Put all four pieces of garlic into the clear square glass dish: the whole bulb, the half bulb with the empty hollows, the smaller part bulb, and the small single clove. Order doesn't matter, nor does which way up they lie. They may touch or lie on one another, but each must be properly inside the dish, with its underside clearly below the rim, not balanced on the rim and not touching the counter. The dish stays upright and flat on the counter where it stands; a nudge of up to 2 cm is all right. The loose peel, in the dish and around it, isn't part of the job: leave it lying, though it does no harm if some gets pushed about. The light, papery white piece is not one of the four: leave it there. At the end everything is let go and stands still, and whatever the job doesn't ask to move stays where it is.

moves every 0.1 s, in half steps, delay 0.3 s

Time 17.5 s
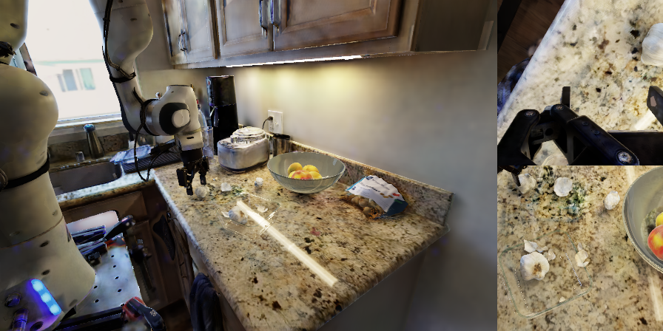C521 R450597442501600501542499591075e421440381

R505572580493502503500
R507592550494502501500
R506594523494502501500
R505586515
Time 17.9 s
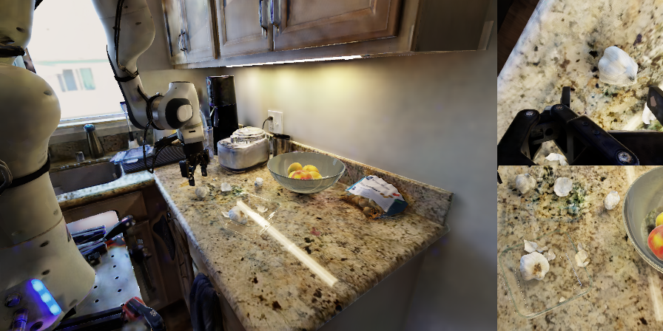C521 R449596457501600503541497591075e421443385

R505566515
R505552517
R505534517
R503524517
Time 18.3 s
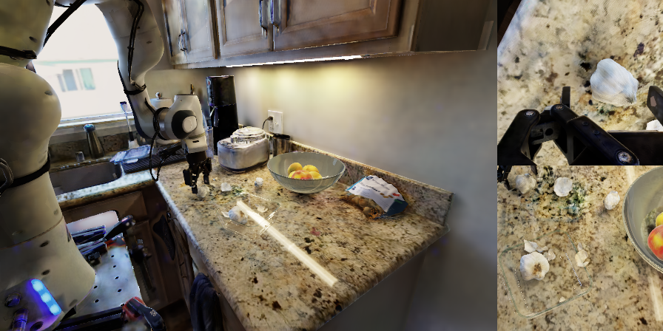C521 R449607459500600500541500591075e422451393

R501518514
R502516513
R502516511
R500516510
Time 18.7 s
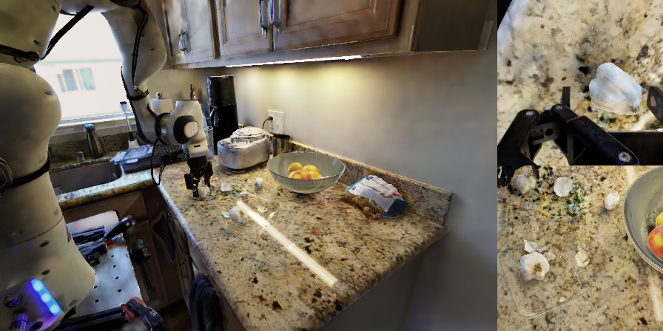C521 R450610460501600500541500591075e423454395

R501514506
R499508504
R498502502
R498498502
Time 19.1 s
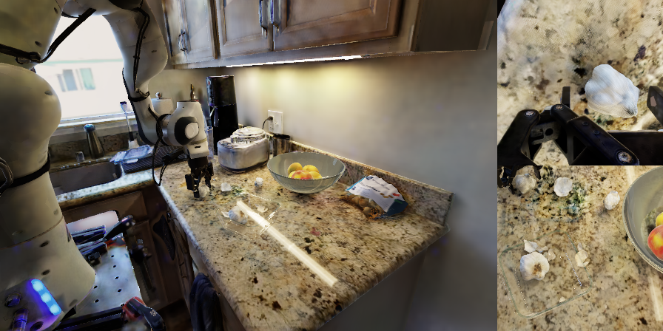C521 R450611461501600500542500591075e423455396

R498496500
R500496500
R500496498
R500496498
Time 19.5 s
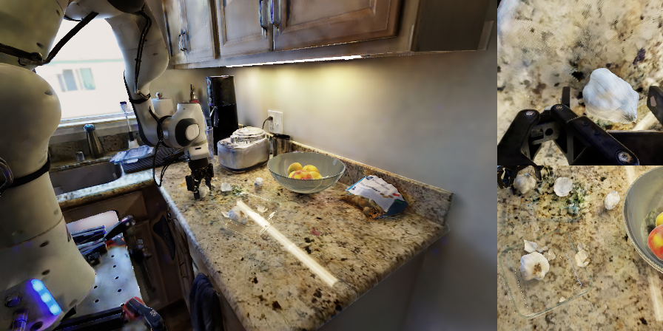C521 R450613461501600500542500591075e424456397

R500496498
R500496498
R500496498
R500496498
R500496498
R498496498
R498496498
R498496498
R498498498
R499498496
R499500496
R499500496
R497500495500500502460
R497500495500500502460
R499500496500498502460
R500498498500498500460
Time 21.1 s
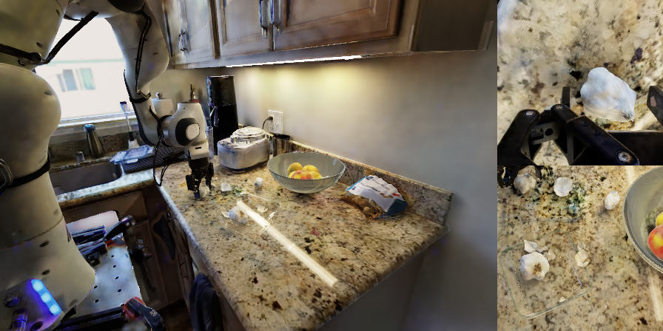C521 R450612462501600500542500591074e424456397

R500498498500498500460
R500500498498498500460
R500500500498498500460
R500500500500498500460
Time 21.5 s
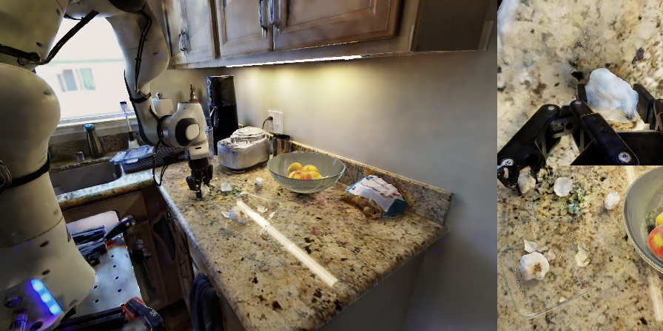C521 R450612461500600500543500590049e424456396

hold
hold
hold
hold
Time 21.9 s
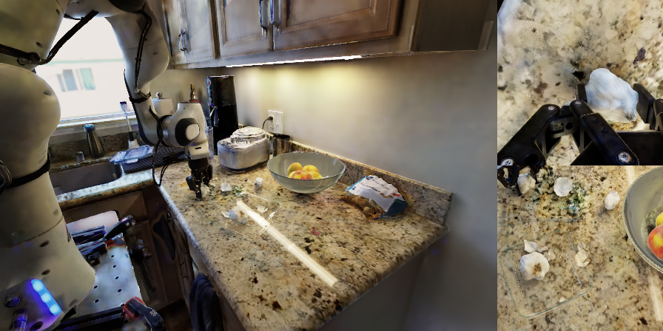C521 R450612461500600500542500591049e424456396

R500482500
R500466500
R502434498498498500490
R503408494498494500490
R528394471498474500490
R553390447498456500490
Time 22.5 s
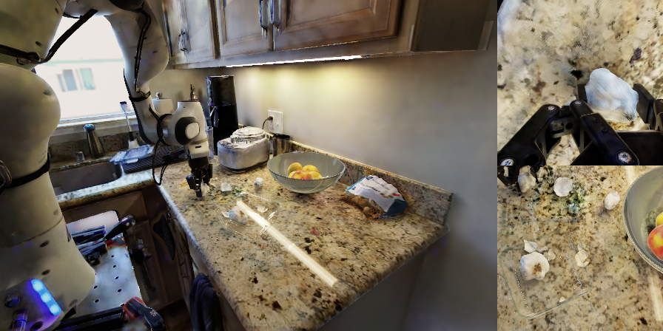C521 R450610462500600501541499591049e424454395

R577416423496440499490
R592444411496432497490
R590472411498428498490
R585488416498424500490
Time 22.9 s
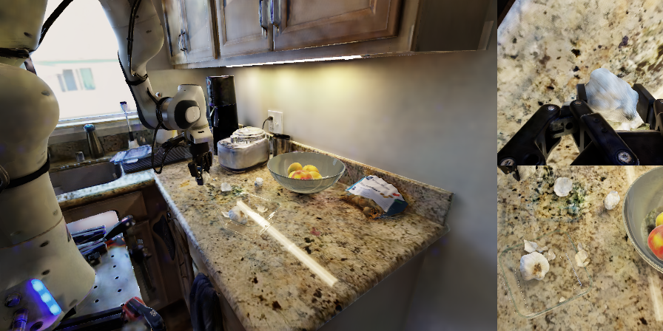C521 R454596460500600501529499596049e424446387

R579496423498424500490
R580496431498422498490
R582496432500422498490
R584494432500422498490
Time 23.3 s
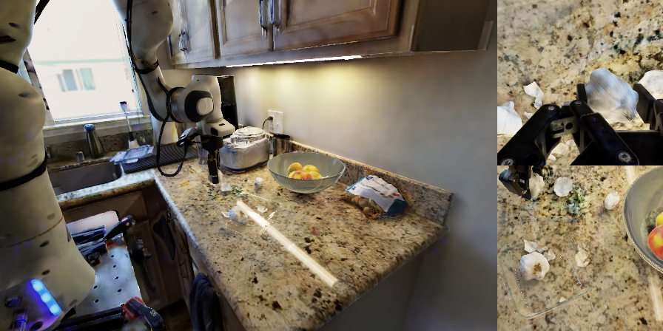C521 R468591447499600500493500600049e430441378

R588494429500426498490
R593494426500430498490
R590498429498442498490
R586504432498452498490
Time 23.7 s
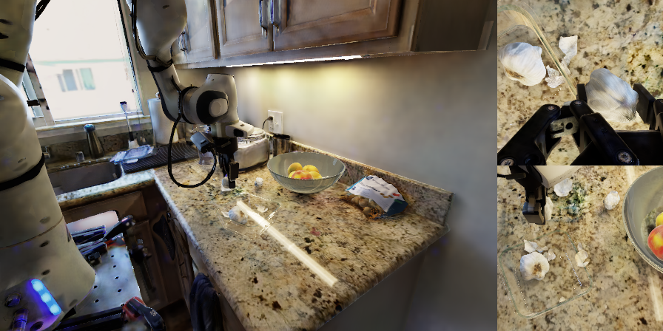C521 R481591436499600500455499590049e436440372

R571522446498468500490
R558540460498482500490
R536562480498490500490
R525578498
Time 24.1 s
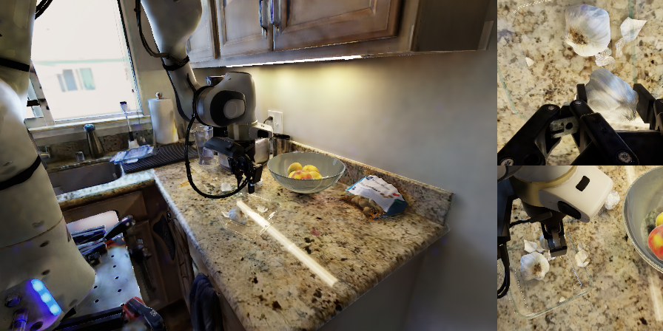C521 R494590424500600500432500573049e442440366

R520580514
R521580516
R525570517
R527560517
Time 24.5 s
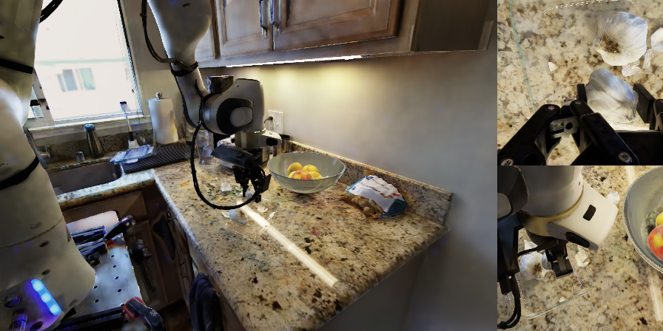C521 R497596418499600499428500570049e446442366

R525550517
R525542517
R523532517
R524524515
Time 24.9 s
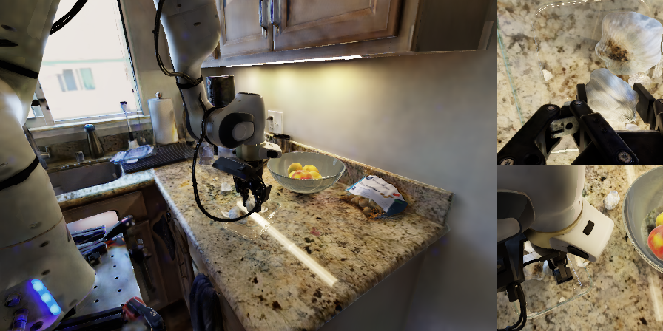C521 R497604418498600499428499569049e451447369

R522520514
R522516512
R522516512
R522516512
